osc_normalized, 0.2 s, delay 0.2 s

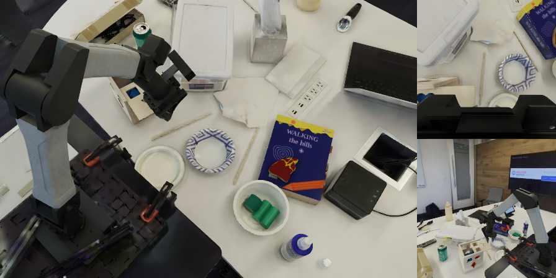R 371 65 137, 32 -19 -93, -29 -95 9, 40. Camera 86 -343 932, 34 29 -89, 65 -76 0

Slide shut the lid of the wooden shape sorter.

[0.077, 0.157, 0.000, 0.011, -0.025, 0.050, -0.07]
